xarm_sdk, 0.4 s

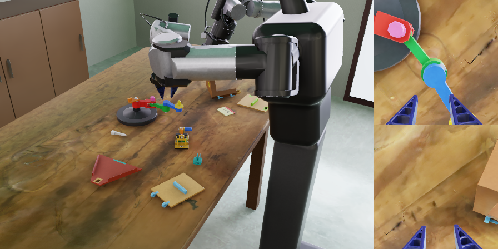R 406 -258 137, 35 11 -93, -53 -79 -30, 29. L 450 -2 119, 22 -21 -95, -65 -76 2, 33. Camera -241 1130 788, 40 -76 -51, -88 -47 0
right.set_servo_cartesian([406.0, -257.9, 136.9, -162.2, -12.4, -38.0])
right.set_gripper_position(236)
left.set_servo_cartesian([450.3, -2.4, 119.2, 178.8, -17.6, -40.4])
left.set_gripper_position(270)

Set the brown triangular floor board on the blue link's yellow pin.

right.set_servo_cartesian([406.0, -280.9, 128.0, -174.9, -5.5, -45.3])
right.set_gripper_position(297)
left.set_servo_cartesian([450.3, -2.4, 119.3, 178.8, -17.6, -40.4])
left.set_gripper_position(260)
